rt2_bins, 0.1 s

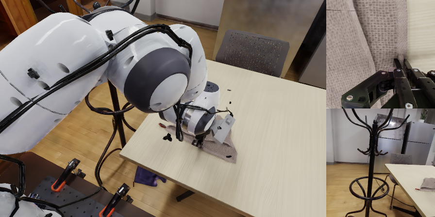R 579 -246 21, 5 -3 -100, -99 11 -5, 9. Camera 14 -338 799, 64 31 -71, 43 -90 0

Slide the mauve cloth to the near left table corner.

0 113 141 128 130 132 132 255
